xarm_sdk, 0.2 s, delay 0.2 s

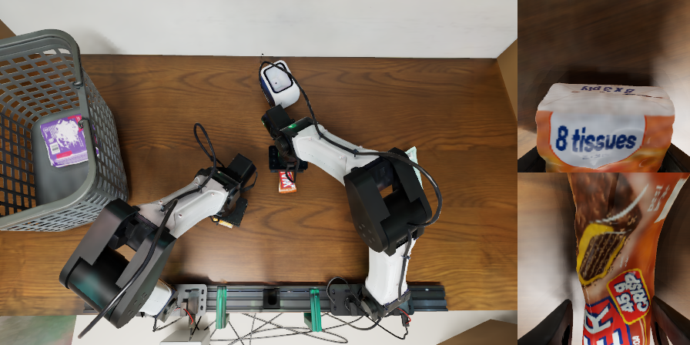R 358 -52 14, 12 0 -99, 3 -100 0, 46. L 216 111 16, -2 2 -100, -31 -95 -1, 53. Camera 63 34 789, 33 -1 -94, 0 -100 1
right.set_servo_cartesian([357.8, -52.1, 14.5, 179.8, -6.8, 1.6])
right.set_gripper_position(402)
left.set_servo_cartesian([216.3, 110.7, 15.5, -179.4, 1.2, -18.3])
left.set_gripper_position(464)

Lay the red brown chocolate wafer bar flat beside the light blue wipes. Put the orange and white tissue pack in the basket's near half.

right.set_servo_cartesian([357.8, -54.5, 16.6, 179.6, -7.3, 1.6])
right.set_gripper_position(330)
left.set_gripper_position(407)
